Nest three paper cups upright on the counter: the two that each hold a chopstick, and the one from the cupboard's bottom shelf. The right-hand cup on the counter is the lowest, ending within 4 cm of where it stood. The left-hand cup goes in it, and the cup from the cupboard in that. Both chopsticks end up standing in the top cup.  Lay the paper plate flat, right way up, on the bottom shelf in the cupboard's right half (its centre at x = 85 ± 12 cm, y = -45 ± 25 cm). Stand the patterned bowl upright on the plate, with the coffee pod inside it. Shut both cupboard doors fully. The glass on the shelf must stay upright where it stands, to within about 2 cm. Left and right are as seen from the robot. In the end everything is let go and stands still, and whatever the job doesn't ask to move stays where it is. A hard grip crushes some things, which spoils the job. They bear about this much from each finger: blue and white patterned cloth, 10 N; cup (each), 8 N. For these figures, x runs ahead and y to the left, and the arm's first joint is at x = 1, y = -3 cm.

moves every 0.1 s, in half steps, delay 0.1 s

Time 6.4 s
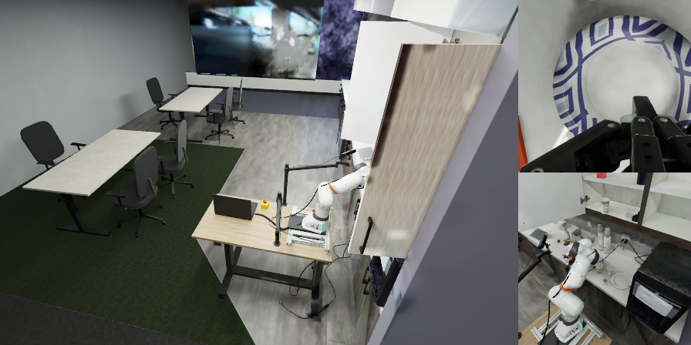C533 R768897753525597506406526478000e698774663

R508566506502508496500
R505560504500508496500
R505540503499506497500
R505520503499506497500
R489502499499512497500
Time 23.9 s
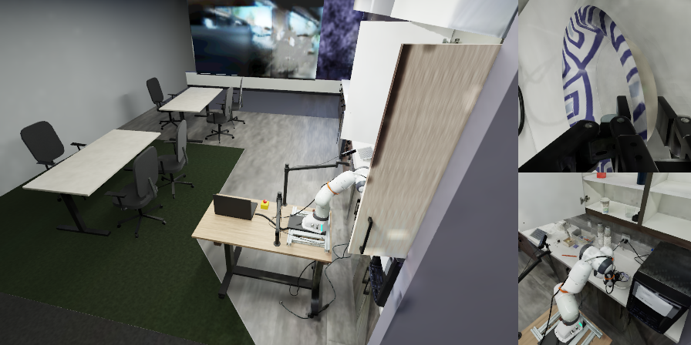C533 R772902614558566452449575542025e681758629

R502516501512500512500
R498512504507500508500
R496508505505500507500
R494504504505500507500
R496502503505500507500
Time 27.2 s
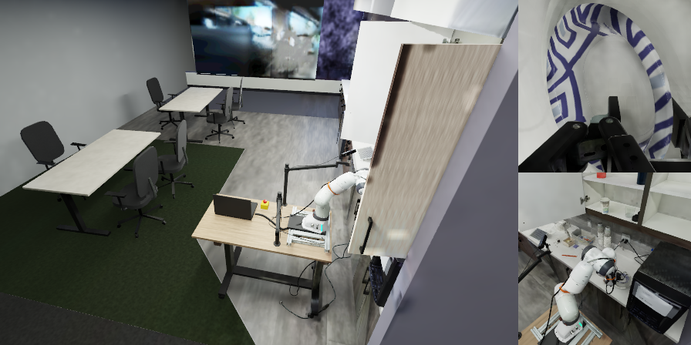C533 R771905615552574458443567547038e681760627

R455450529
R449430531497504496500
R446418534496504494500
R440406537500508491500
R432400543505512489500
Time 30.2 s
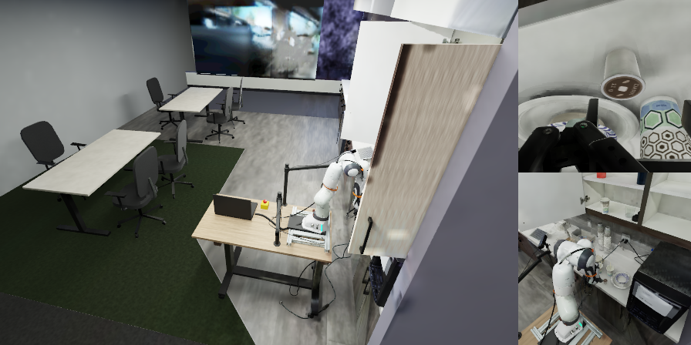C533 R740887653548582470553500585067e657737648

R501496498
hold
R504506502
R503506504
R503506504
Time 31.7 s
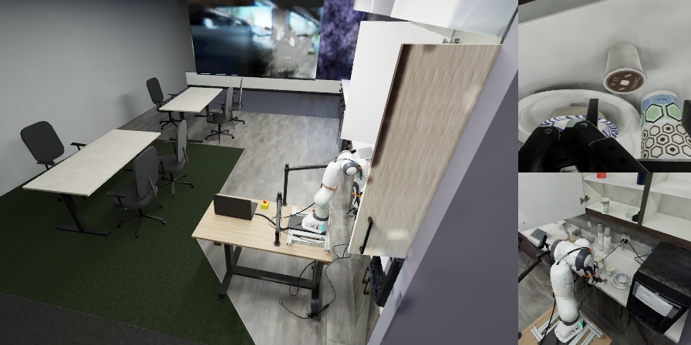C533 R739885652549581469553500585067e655736650

R504502500
R507500499
R505500498
hold
hold
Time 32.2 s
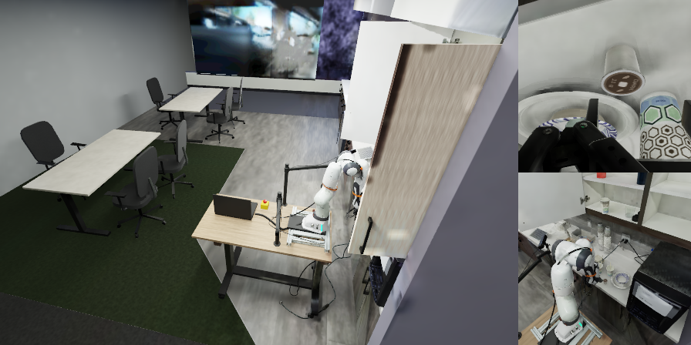C533 R739886653549582470553499585067e656737650

hold
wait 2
R512518490
R522538482
R531556473
R539570470
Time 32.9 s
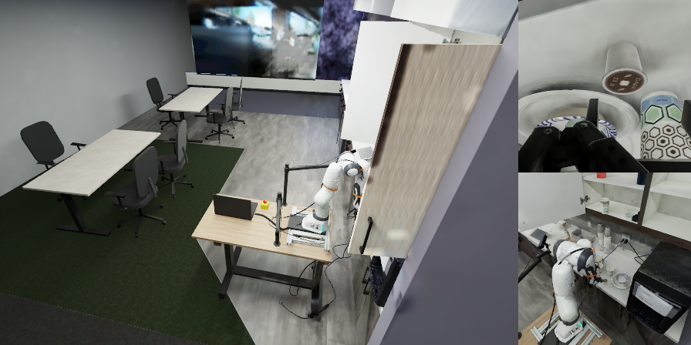C533 R741887651550581470552500585067e658738647

R539574475
R537572478
R535562484
R531552486
R528542489
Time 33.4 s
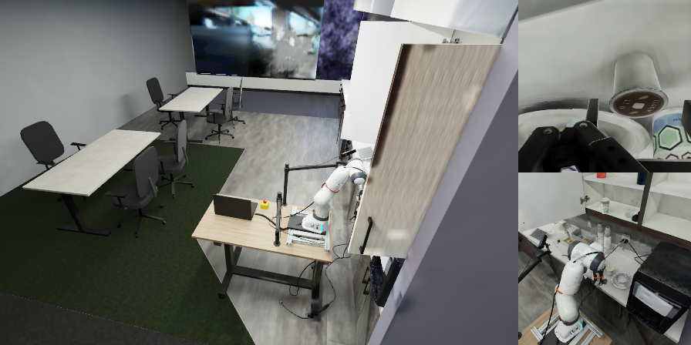C533 R747899646549582470553500585067e669746637

R526536488
R520524492
R513512495
R507504499
R504496500
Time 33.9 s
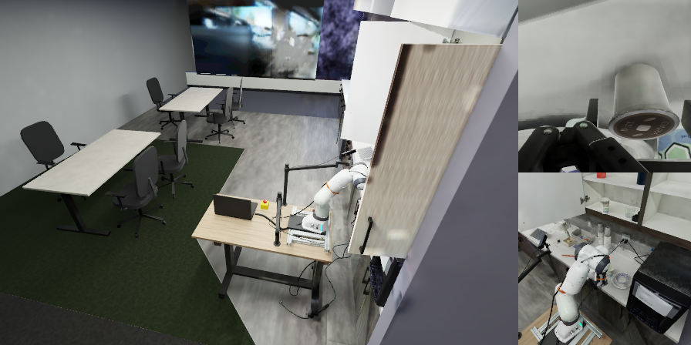C533 R750905645548582471553499585067e675752631

R503494499
R501494498
R501494498496500498468
R499494502498498499468
R498496504497498501469
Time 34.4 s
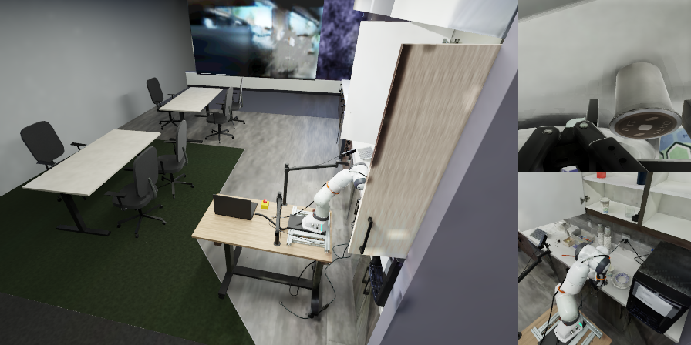C533 R751905644549582470553499585059e675752631

R498496504497498501484
R497496501497500501485
R496498500497500501485
R496498498499500502485
R495498497
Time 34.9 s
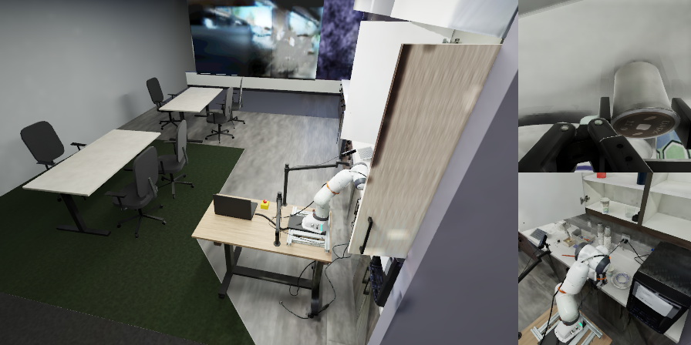C533 R751905645549582470553499585051e675752632

R495498497
R495498497
R495498497
R495468497
R495440497
R503406488500504500490
R511378477
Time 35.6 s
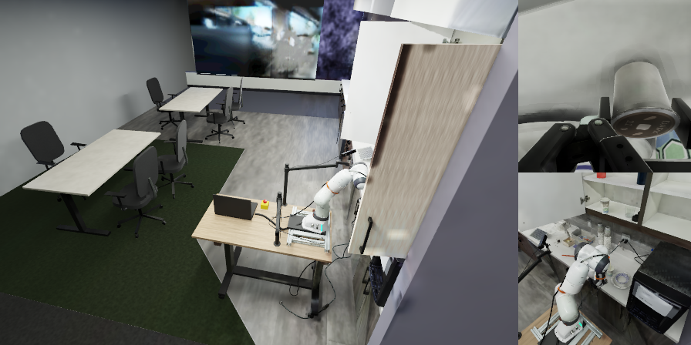C533 R751903645548582470553500585051e674751633

R534376443499512497490
R552384416499518497490
R568406393499522497490
R583426385501522498490
R596464382505518498490
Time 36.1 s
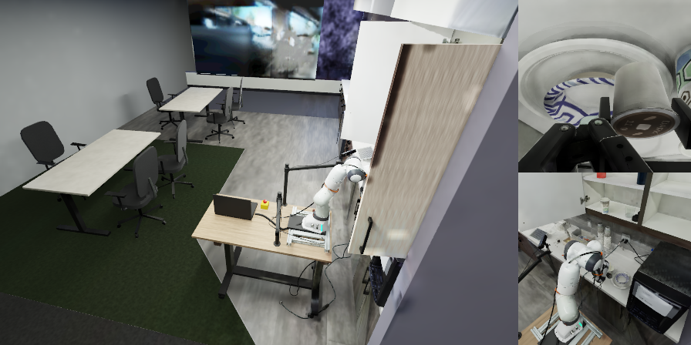C533 R759884633545581463562502579051e664743638

R602498383505514498490
R599540393508506497490
R594578403511502501490
R575608432513498502490
R562622455511496501490
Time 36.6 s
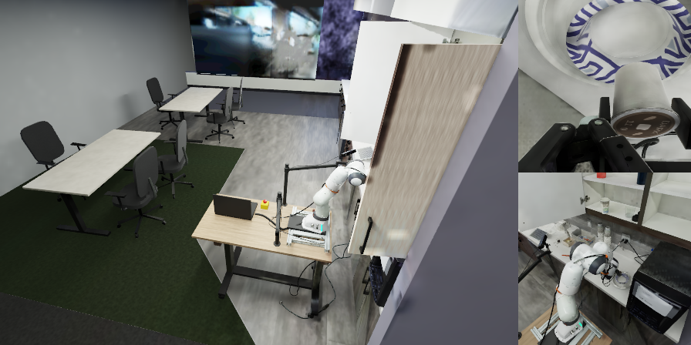C533 R772880612542580457568503573051e667747632

R547618476509496500490
R535606488506498496490e554584435
R530582493504500495490e541570449
R526564493504502493490
R524540492504502493490
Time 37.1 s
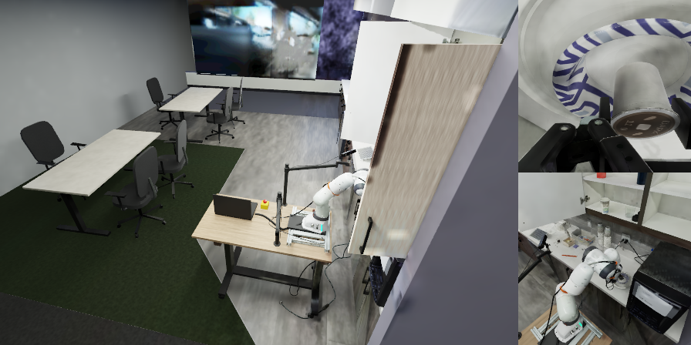C533 R776898609541583461566503575051e677759622

R522524491504502493490
R520514490504502493490
R520510490501502494490
R518512491503502495490
R517514493503502495490
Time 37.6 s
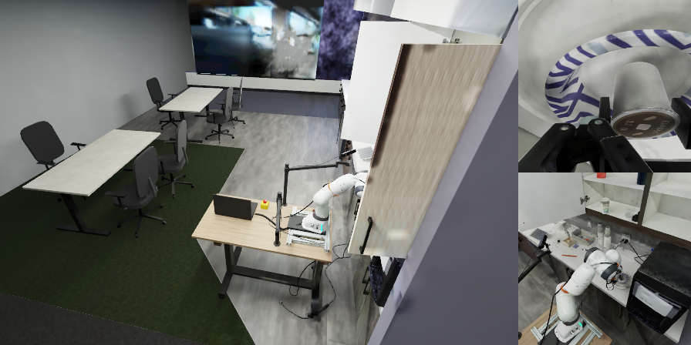C533 R777900609541582461566502575051e678761620

R514514494
R509514495
R505510498
R503504499
R502498501
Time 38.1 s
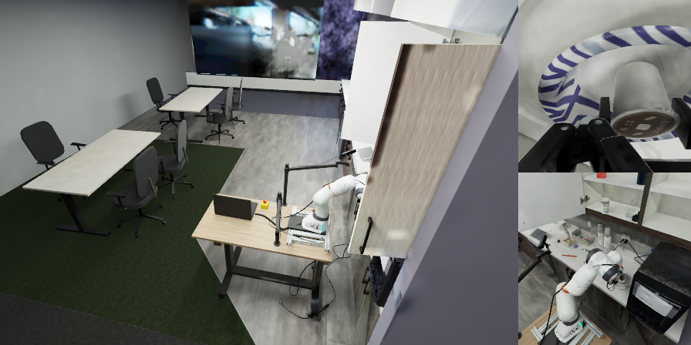C533 R778903608542582462567500574051e679764618

R499494502
R499494502
R497496501
R496496498
R496496498
R496496498
R496496498
R496496498
R496496498
R496496498
R496496498
R496496500
R496496500
R496496500
R496496500498500499514
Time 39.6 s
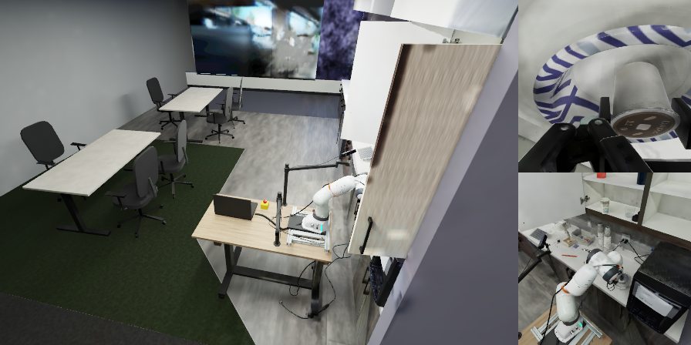C533 R779903608543582462567499574051e679764618

R496496500498500499513
R496498500500500500513
R495500502500500500507
R496500503
hold
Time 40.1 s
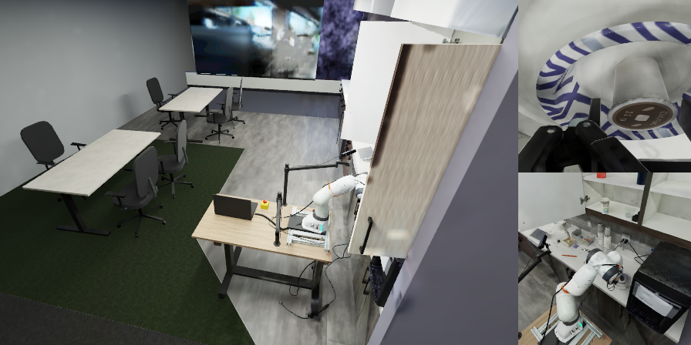C533 R779902608543582462567500575064e679764618

hold
hold
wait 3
R486476502
R471452506
R452430512496496503500
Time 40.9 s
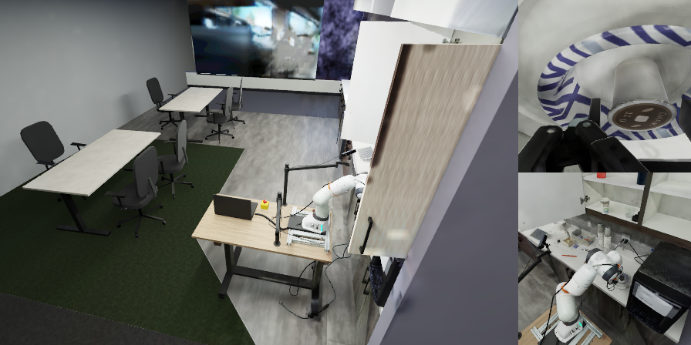C533 R778901608543582461567500575064e678762619

R436412518493492505500
R432430520482478514500
R433454523472466522500
R439480528464456529500
R449498531458452531500
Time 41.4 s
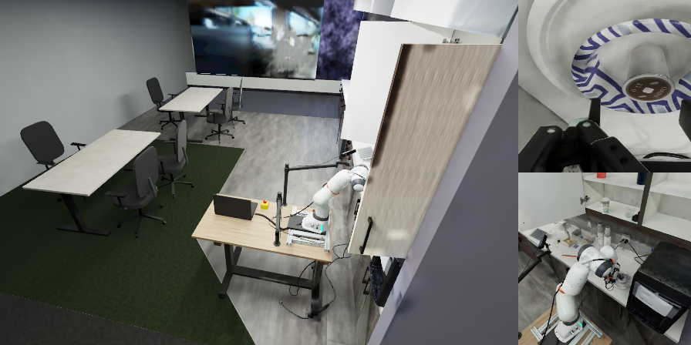C533 R769890611544579458557511581064e671752626

R456508536454450531460
R459512538454448531460
R458516544452448530461
R457520548452448530475
R457524552450448529490
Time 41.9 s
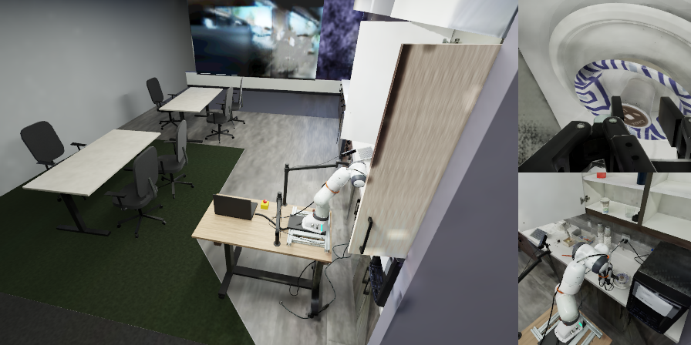C533 R760892618544574450527542586029e671748633

R458526555448448528500
R461528552449446526500
R466530550449446526500
R472532540450446525500
R478538532450446525500
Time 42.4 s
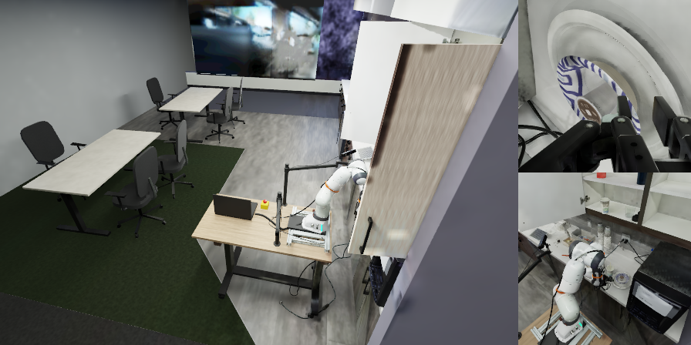C533 R752895627553563443494570571024e674749640

R483542525452448525500
R486546520455452525500
R489546517460458523500
R490544515464462520500
R494538513474474516500
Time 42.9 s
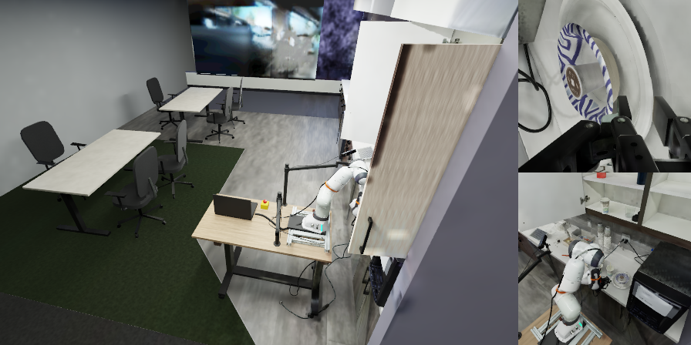C533 R749898631565552444469585544024e678751643

R496534509484486514500
R498528508490492511500
R502524505493494510500
R502524505494496508500
R500524504494496508500
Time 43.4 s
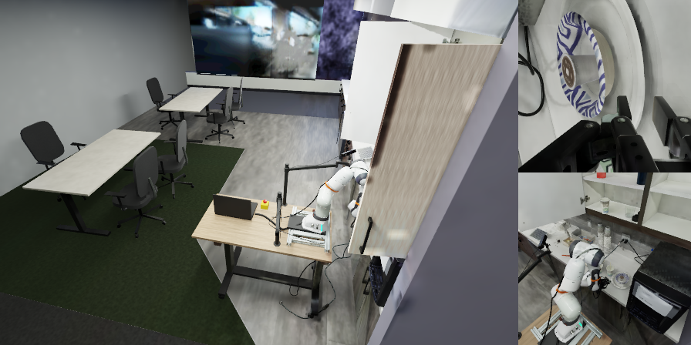C533 R749899632567550446464586535024e680752644

R500524504496498507500
R503522504497500505500
R507516504
R510508503
R508502502
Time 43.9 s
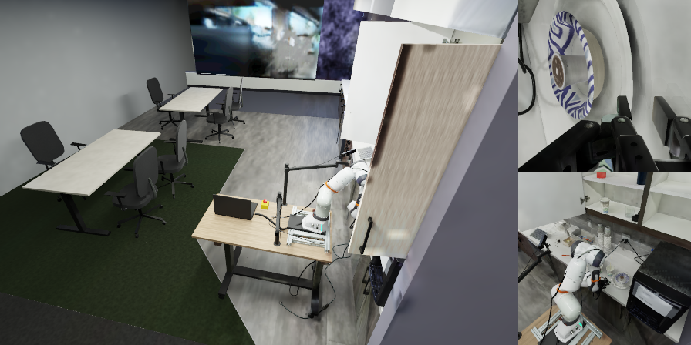C533 R748902632566551445460586532024e682754643

R504498502
R500494500
R496494500e493496492
R495496497
R494496495
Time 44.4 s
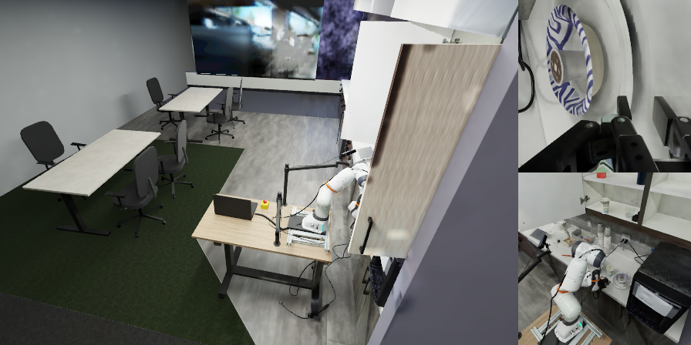C533 R750903633567551446461586532024e683755642

R491498491
R490498493
R493498496
R493498501
R495498502
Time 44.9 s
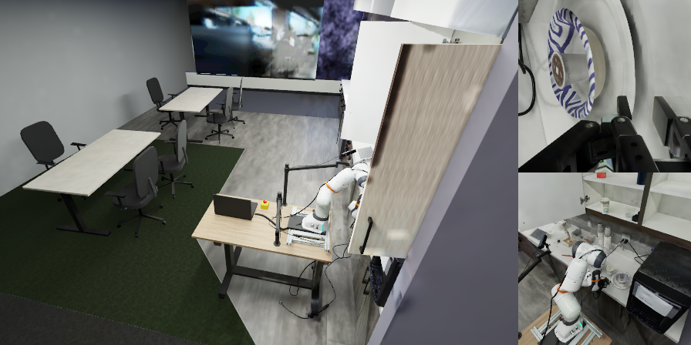C533 R749902632566551445461586533024e682755641

R495498502
hold
hold
hold
hold
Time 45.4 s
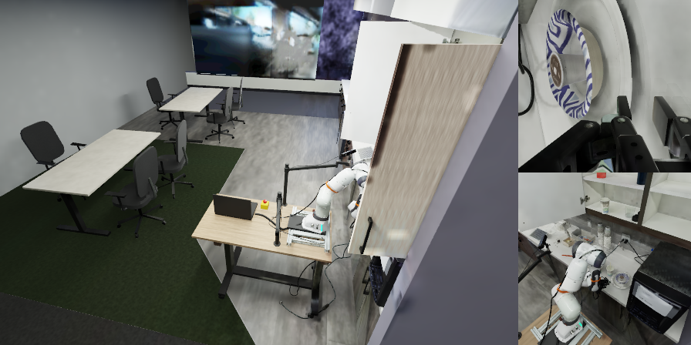C533 R749903632566551445460586533024e682755641

hold
R504502497
R505506494
R507512490
R509514491
R510520489
R512526490
R514532489
R516532490
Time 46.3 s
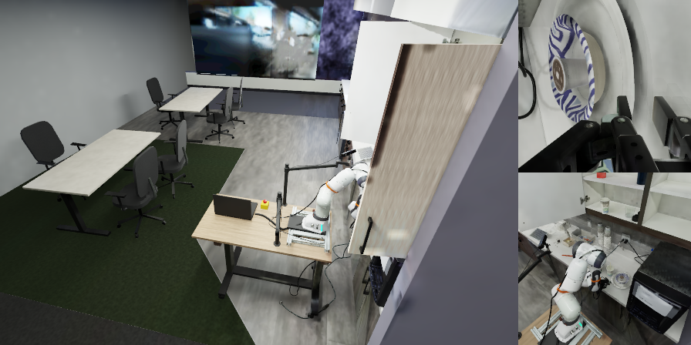C533 R748903631565551444461586533024e682755641

R519536494
R521538497
R521540499503494499500
R521540502503494499500
R520540501503494499500
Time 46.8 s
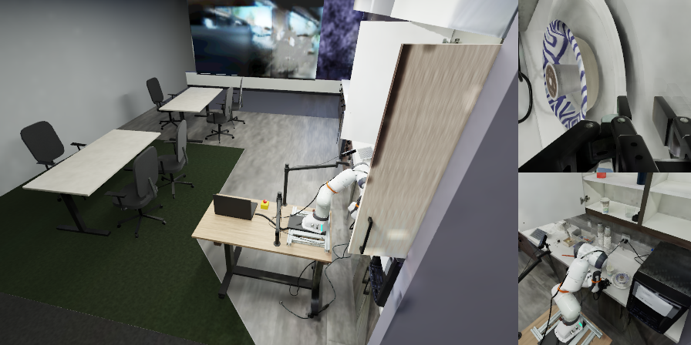C533 R748905630564551443461586533024e684757640

R521540502504494497500
R521540502504494497500
R521540502504496497500
R500500500500500500500
R500500500
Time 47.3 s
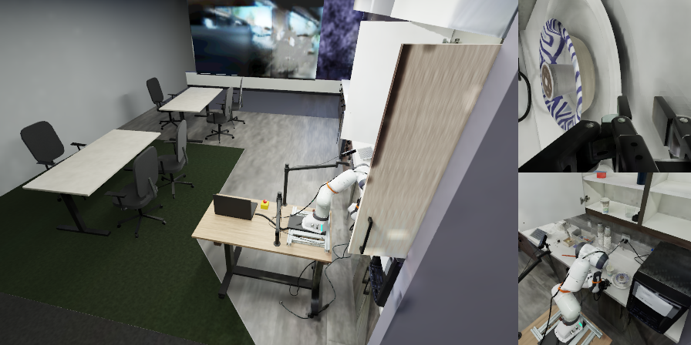C533 R749907629565550443461586531024e686759639

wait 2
R508500497
R517500493504498500500
R528500489504498500500
R537500484506496501500
R541500480506496501500
R544502479506494501500
R545502477504494500500
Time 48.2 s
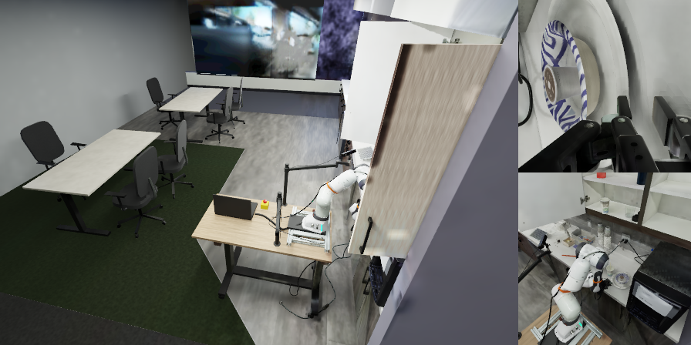C533 R751907627564551443462586533024e686759638

R543502476504492500500
R542504478504492502500
R542506478504492502500
R537506484504492502500
R529508492504492502500
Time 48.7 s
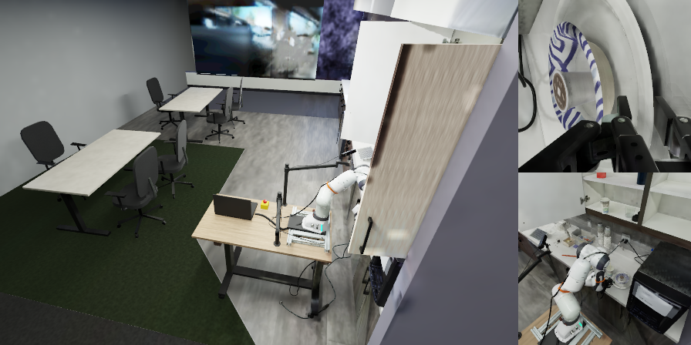C533 R756906623564551443462586534024e685759637

R521510497504492502500
R518510500504492502500
R518510500502492501500
R518510500502492501500
R514510498502494501476
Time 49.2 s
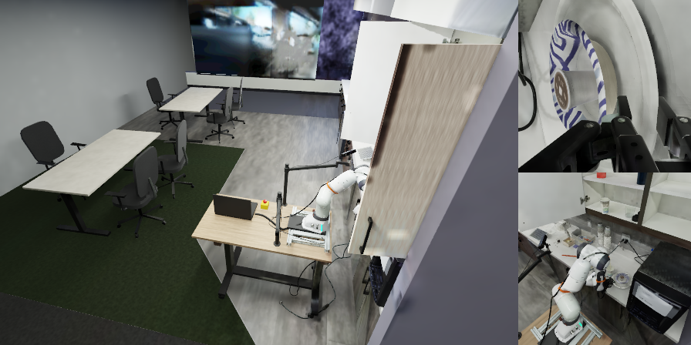C533 R757906623565551444461586533024e685759636

R512508499502498501476
R506508501502500501477
R504508502502500501491
R500510504502500501491
R498510504501500503491
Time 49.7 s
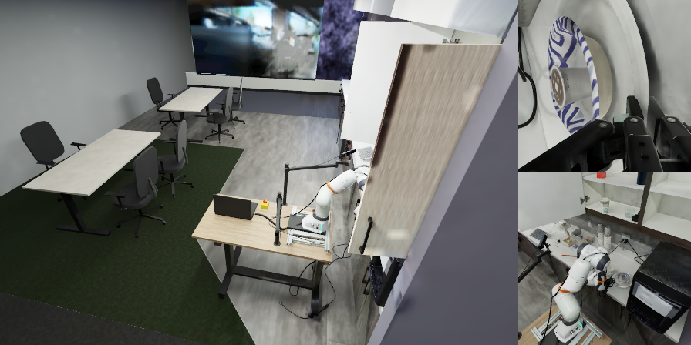C533 R759906622566551445461586533009e685760636

R498510504
R498510504
R498508504
R498508504
R496500503495500496491
R496494503490500488491
R496488503486500482491
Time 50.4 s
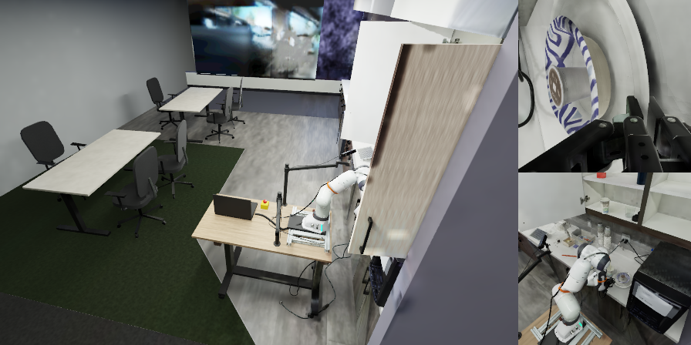C533 R759907622566551445461586533009e686761636

R496480505482500478491
R493468501482500473491
R488460497484500474491
R482452487485500475492
R477442478487500476492
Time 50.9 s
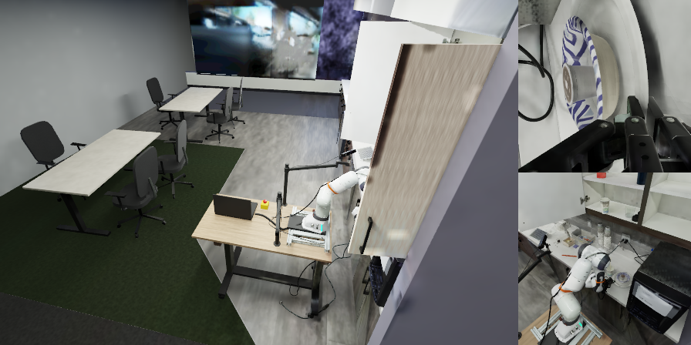C533 R760905622570540441468592524008e689764637

R475432470487500476493
R474422467487500476493
R477428475490500480493
R481436484494500484494
R484442492496500485495
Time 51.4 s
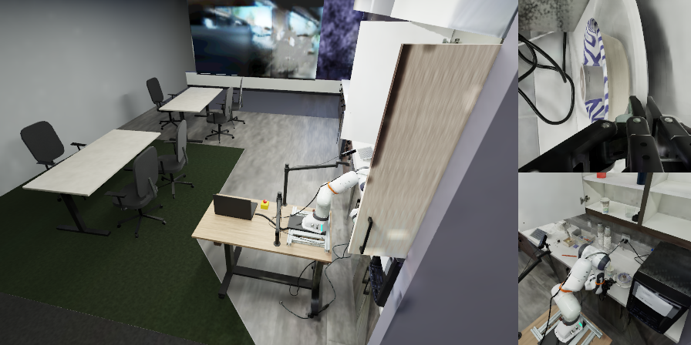C533 R758902618572532439474595518006e689764637

R485442495498500486495
R485442495497500488495
R485444495497498488495
R486448497496498489495
R487458498497498492495
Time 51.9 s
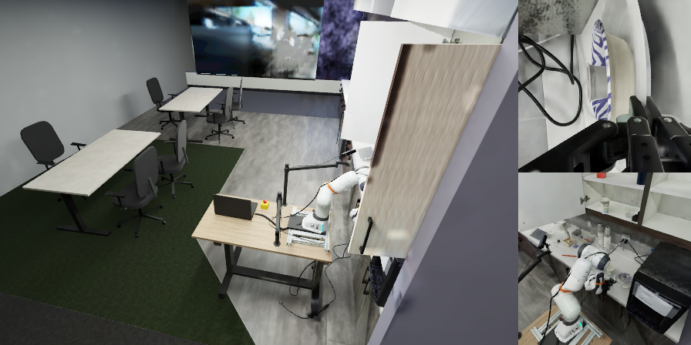C533 R757899618573529438478596518005e688763638

R491470500
R498480499
R504490500
R507498499
R505506498
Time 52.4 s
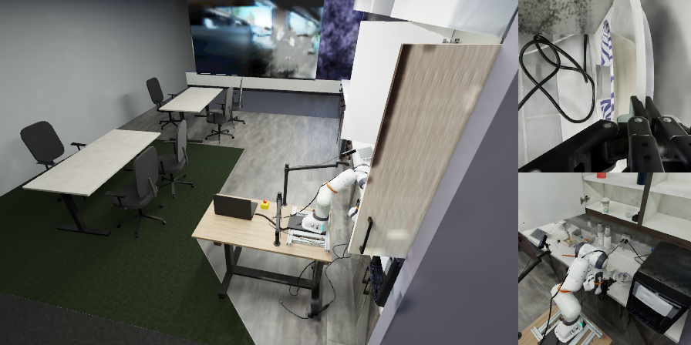C533 R756893618574526439480597517004e686759640

R504508500
R504508500
R504508500
R504508500
R504508500
R504508500
R504508500
R504508500
R503508499
R503508499
R500508500
R500506500
